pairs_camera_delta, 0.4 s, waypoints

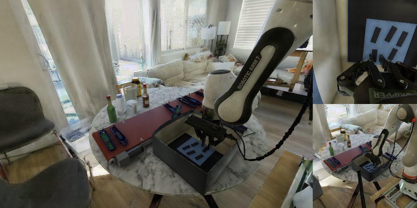R 229 191 652, 3 88 47, -71 -32 63, 25. Camera 510, -3 -89 -46

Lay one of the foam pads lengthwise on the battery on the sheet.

position x=+2 y=+15 z=+9 rotation rx=-0.1 ry=+0.1 rz=-0.1 grip=+1
